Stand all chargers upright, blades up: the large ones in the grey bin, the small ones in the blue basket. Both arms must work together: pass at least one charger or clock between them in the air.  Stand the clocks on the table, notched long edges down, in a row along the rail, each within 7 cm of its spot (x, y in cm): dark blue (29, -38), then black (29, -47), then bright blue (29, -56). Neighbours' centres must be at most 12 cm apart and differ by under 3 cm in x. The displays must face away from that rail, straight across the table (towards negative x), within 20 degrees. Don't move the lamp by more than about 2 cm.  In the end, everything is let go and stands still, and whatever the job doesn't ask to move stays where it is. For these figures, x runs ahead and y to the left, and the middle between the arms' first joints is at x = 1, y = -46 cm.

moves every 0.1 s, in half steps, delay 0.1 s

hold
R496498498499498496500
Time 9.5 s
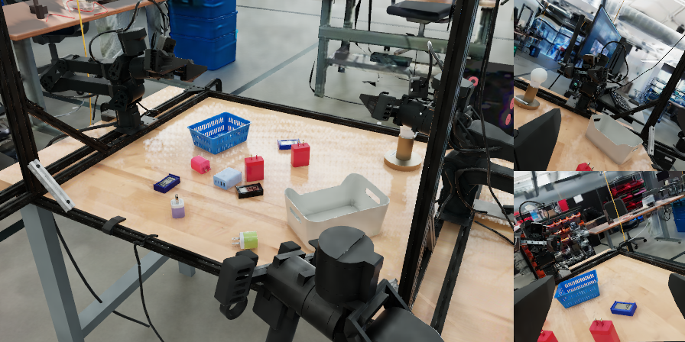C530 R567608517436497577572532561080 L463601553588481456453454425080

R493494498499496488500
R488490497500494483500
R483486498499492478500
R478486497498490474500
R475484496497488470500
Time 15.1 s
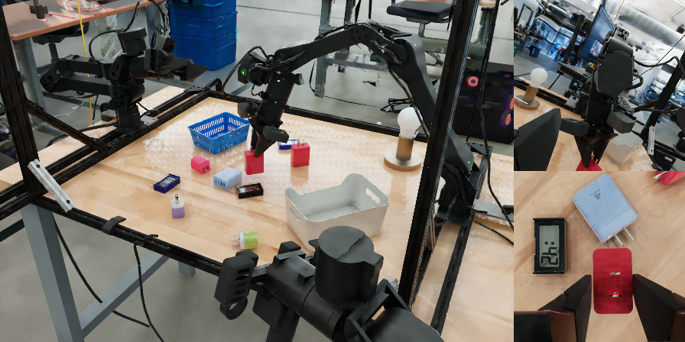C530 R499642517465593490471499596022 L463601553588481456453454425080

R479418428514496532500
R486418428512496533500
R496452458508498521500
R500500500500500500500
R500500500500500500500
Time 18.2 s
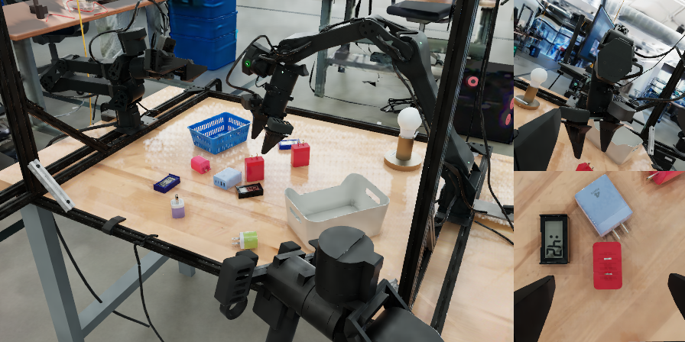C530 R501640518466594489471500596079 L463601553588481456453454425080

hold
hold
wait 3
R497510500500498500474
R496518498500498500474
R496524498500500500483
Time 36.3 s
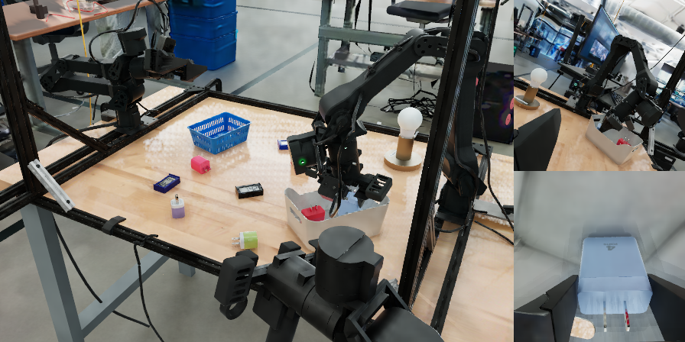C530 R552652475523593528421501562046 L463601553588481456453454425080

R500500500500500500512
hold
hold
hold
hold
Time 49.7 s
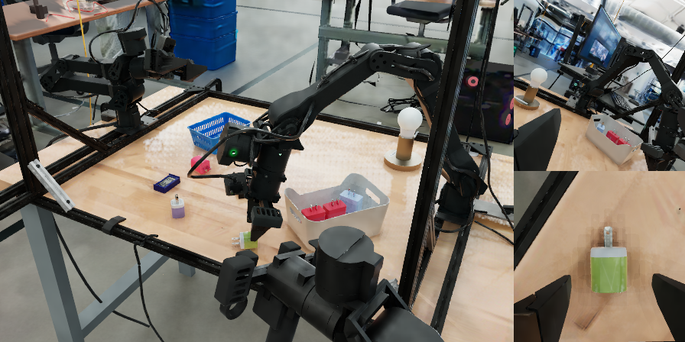C530 R498654450476597497487500599056 L463601553588481456453454425080

R497528500
R500518500
R500512500
R497510500
R500508500500500500460
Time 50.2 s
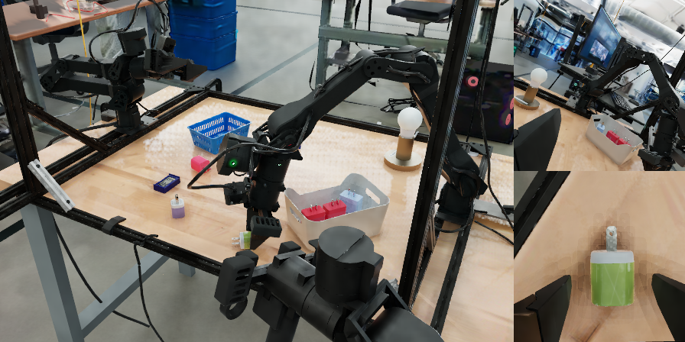C530 R497659450476597497487500599056 L463601553588481456453454425080

R502502499500500500460
R500502500499500498472
R500500500500500500487
R500500500500500500487
R500500500500500500487
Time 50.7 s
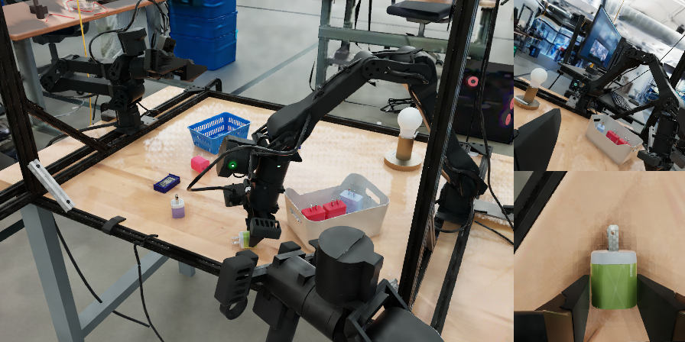C530 R497660450477597497487500599029 L463601553588481456453454425080

R500454500
R503410500
R500430500
R502478499
hold
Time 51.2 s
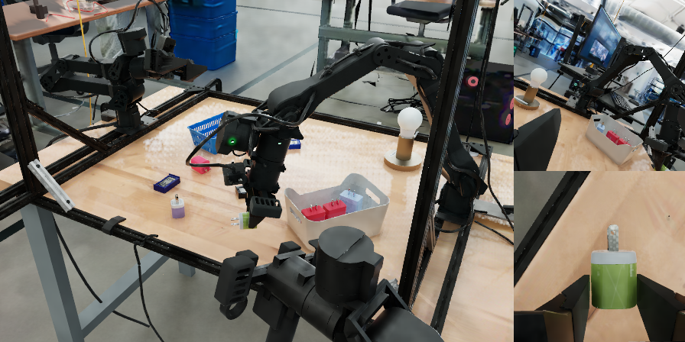C530 R497648450476597497487500599029 L463601553588481456453454425080

hold
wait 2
R477486530503510508490
R426444608511540532490
R383384714521576562490
R389330800530602580490
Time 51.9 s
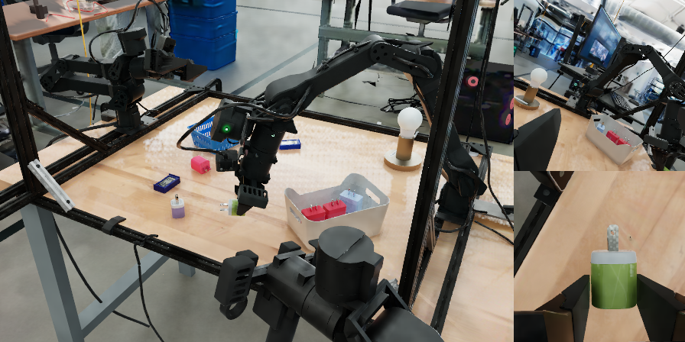C530 R488642464464593507504494600029 L463601553588481456453454425080

R442382700518568551490
R483376695519566548490
R508358711521572554490
R523370695517566550490
R519440586508530524490
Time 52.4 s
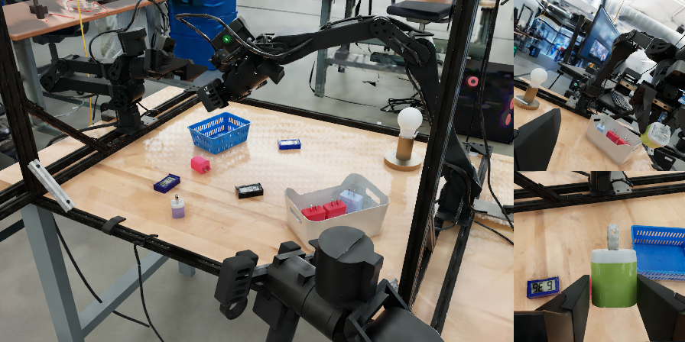C530 R477607523445560558570495571029 L463601553588481456453454425080

R502492509
hold
hold
hold
L502498499500500503500
L501496494497504510500
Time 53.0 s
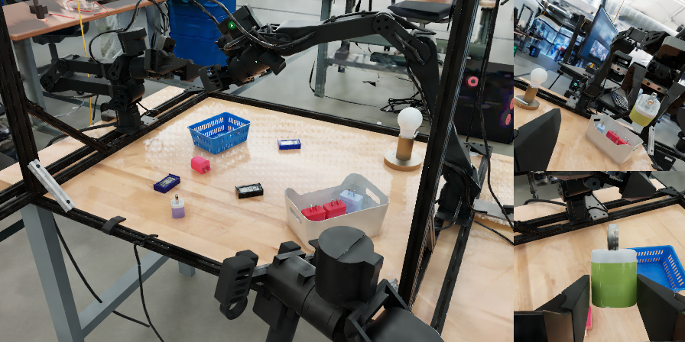C530 R478603528446556563575498566029 L463601553588481456453454425080

L502492489494508519500
L504488485493508530500
L507484480490510540500
L509484476487510547500
L513484470487510552500
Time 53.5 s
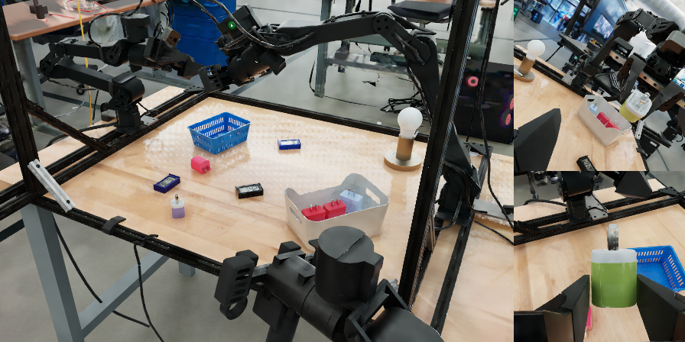C530 R478603528446556563575498566029 L464598550587499451460440431080

L514486465485510556500
L517486465485506561500
L518490464485502564500
L521494462488500564500
L521498462489498563500
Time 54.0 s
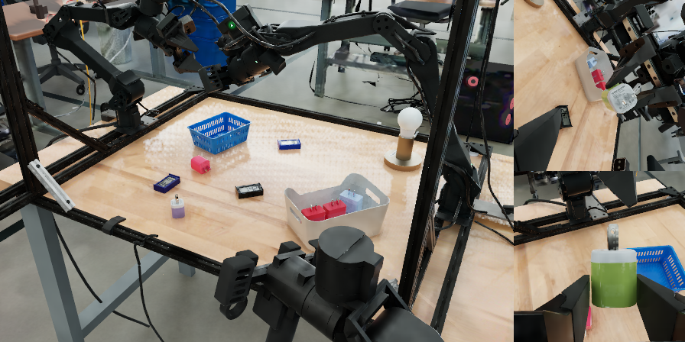C530 R478603528446556563575498566029 L467594540574538444499418442080

L518500464491496559500
L518504467492494553500
L516504471493492545500
L514506475496492538500
L510506483497494530500
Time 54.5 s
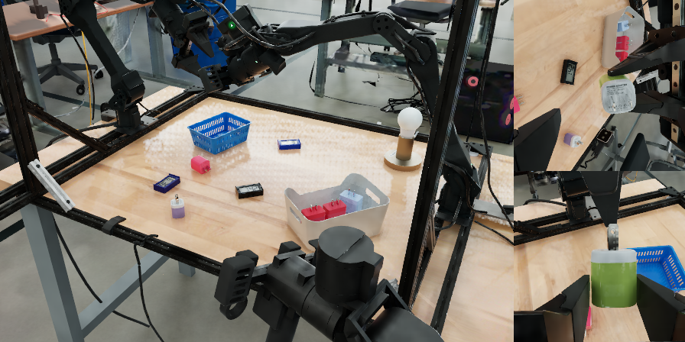C530 R478603528446556563575498566029 L471596533555563445536423447080

L506502491499498518500
L504502495500500507500
hold
hold
hold
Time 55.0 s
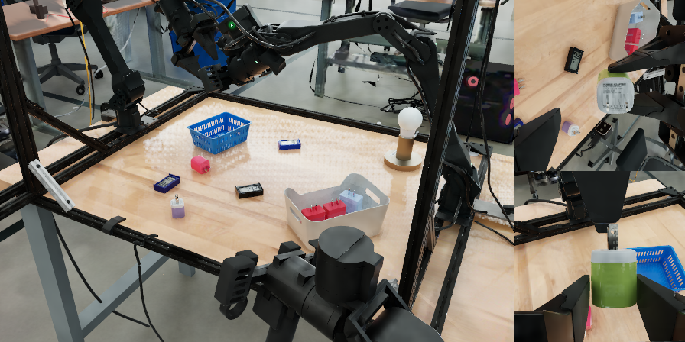C530 R478603528446556563575498566029 L472596531549568445545427449080

hold
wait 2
R496498498 L503500500497500500466
R493498500 L507502500496502501466
R492496499 L507504500494504502477
R494496502 L508504497496504501495
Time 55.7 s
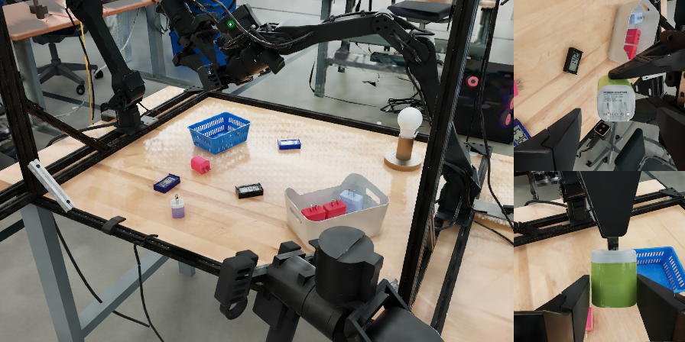C530 R477602528446556563575498566029 L473596531548567444545426450049

R494496505 L506504495
R494496505 L506506495498502501500
R494496505 L505508496
R495494504 L504506495
R496494505 L504506495
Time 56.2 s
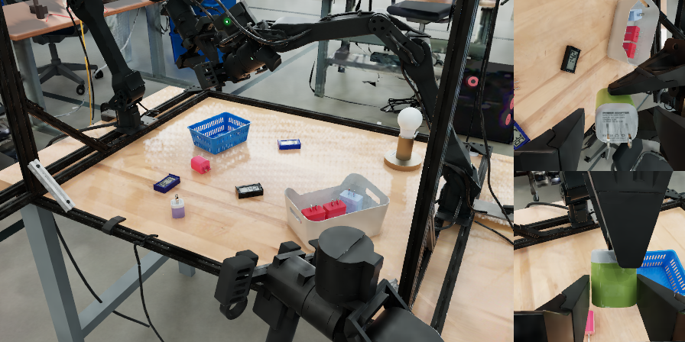C530 R476601529446556563575499566029 L475598531547567442545426450046

R498498504 L502504496499500498470
L502502499500500500470
L500500500500500500481
L502496499499500498487
L502498499499500498487
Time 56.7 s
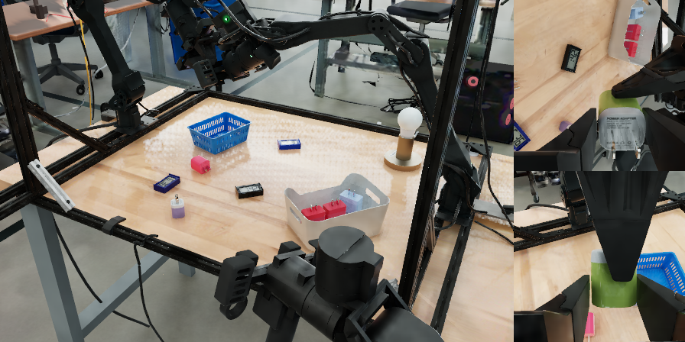C530 R475600529446556563575499566029 L475599530546567442545426450030

L500498500500500500487
hold
hold
hold
hold
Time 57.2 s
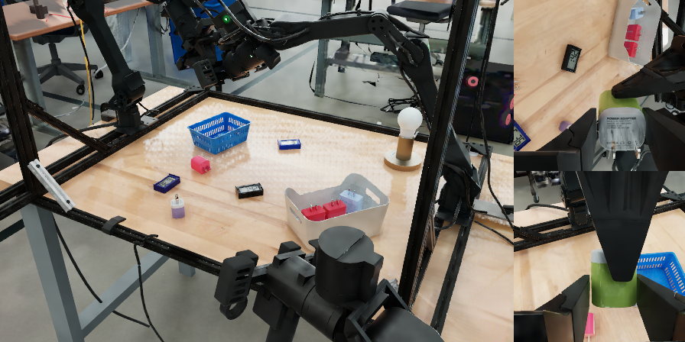C530 R475600529446556563575499566029 L475599530546567442545426450030

R500500500500500500516
R500500500500500500516
R500502500500500500513
hold
hold
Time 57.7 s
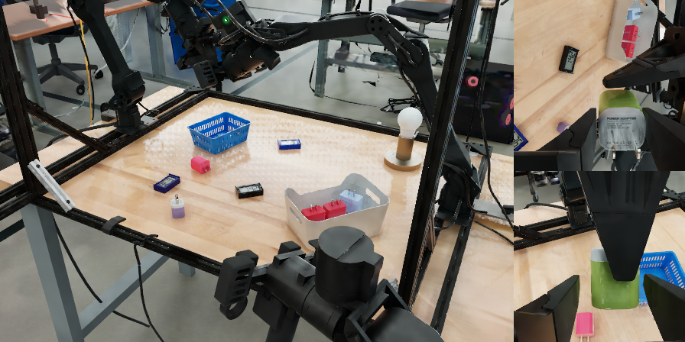C530 R475601529446556563575498566044 L475598530547566442544425450030

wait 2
R513480488
R525458474
R533448463500500500536
R531448465500500500536
R519468478500500500524
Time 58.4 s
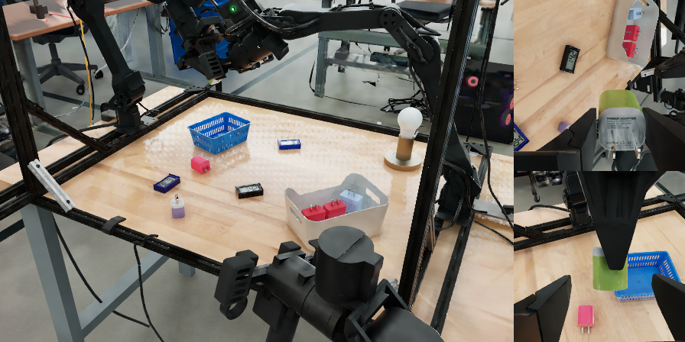C530 R480593524446556563575498566065 L475598530547567442544425450030

R508490494500500500506
hold
hold
hold
hold
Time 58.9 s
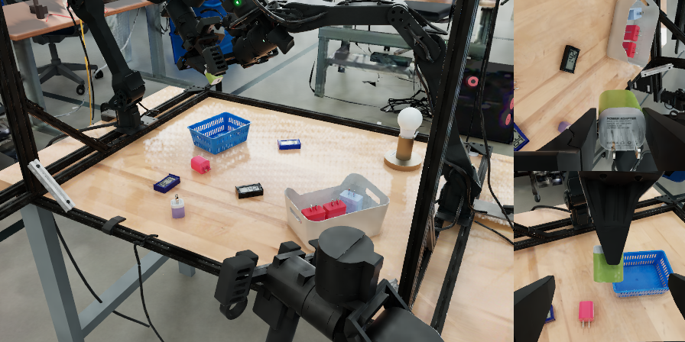C530 R481591522446556563575498567079 L475598530547567442544425450030

L510524513509496506490
L527584552531486522490
L534648607557478543490
L515680648571480559490
L482670660573486568490
L458630641559494563490
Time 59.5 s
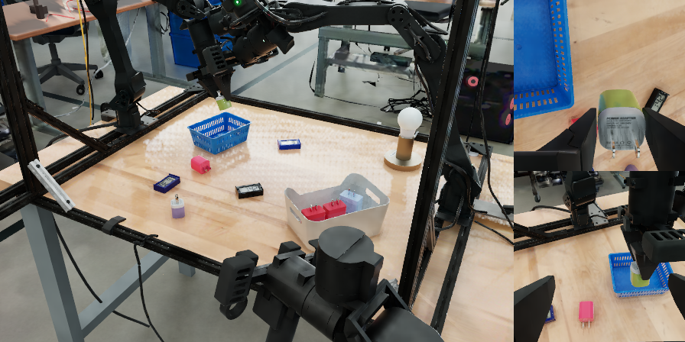C530 R481591522446556563575498567079 L479627552525594479569467435030

L461576591536498545490
L481528539514500519490
L498504507
hold
hold
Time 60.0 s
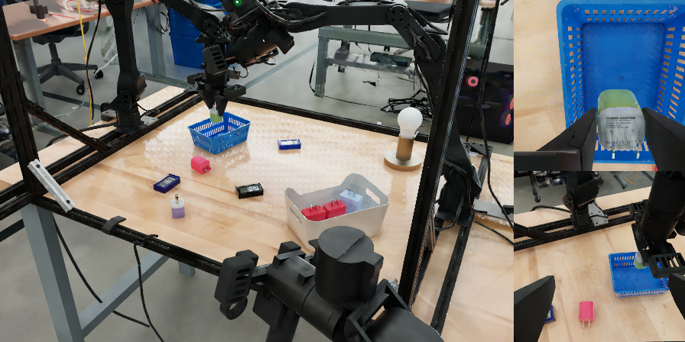C530 R481591522446556563575498567079 L472640568500600501574501433030

hold
L509506496
L516512491502504499490
L516516491
L512520493503504498490
L506524495
L503526498
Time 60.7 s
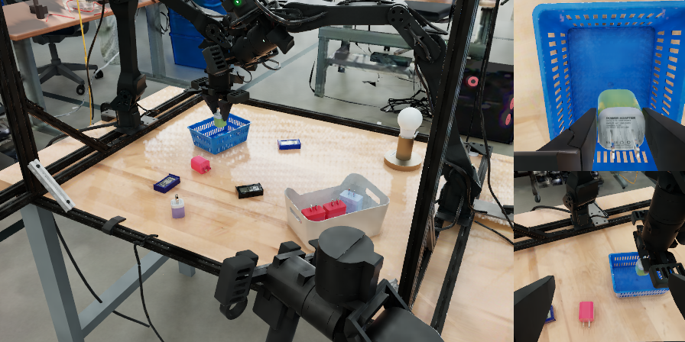C530 R481591522446556563575498567079 L475644566501600502572501431030

L500524500
L500526500
L501526502
L501526502
L501526502
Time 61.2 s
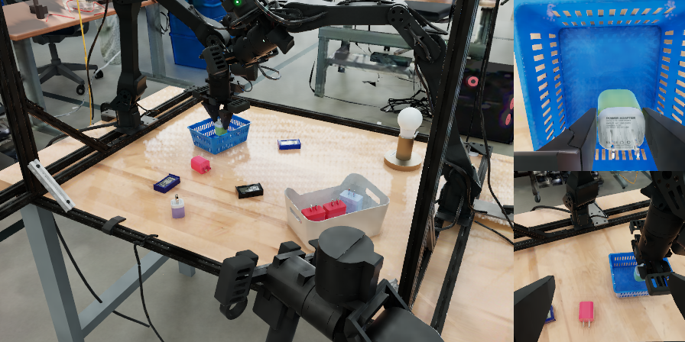C530 R481591522446556563575498567079 L476650566501600502572501431030

L500526500
L500526500
L500526500
L500518500
L500512500
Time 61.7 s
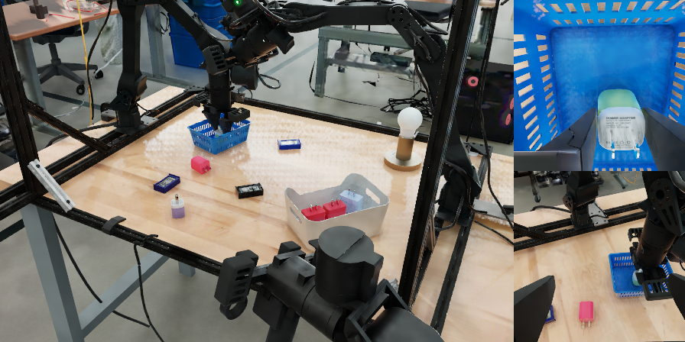C530 R481591522446556563575498567079 L476657566501600502572501431030

L500506500
L497504500
L498504501500500500514
L498504501500500500514
L499504498498500501511
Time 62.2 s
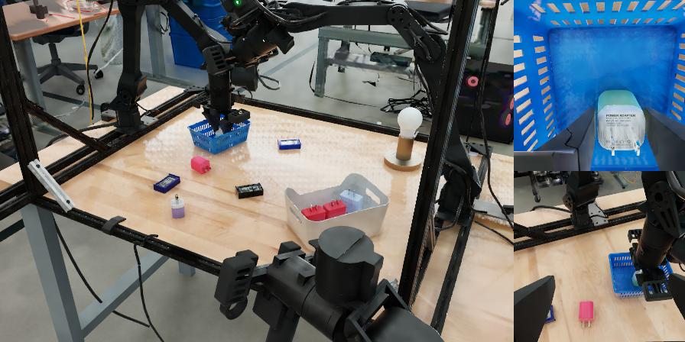C530 R481591522446556563575498567079 L476657566502600503572500431036

hold
hold
hold
hold
L498470501
L497444500
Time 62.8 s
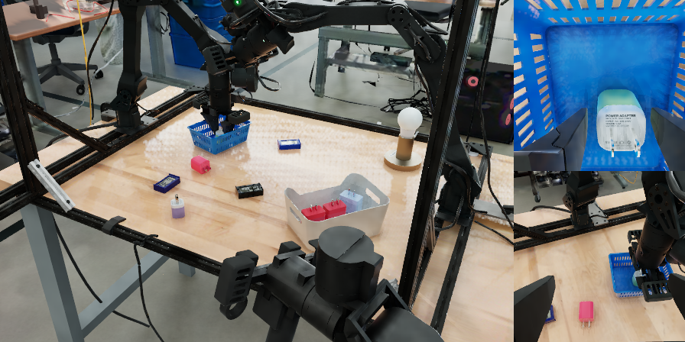C530 R481591522446556563575498567079 L476657566502600502572500431042

L498430501500500500538
L497432502501500502538
L501456502500500500526
L500486500500500500507
hold
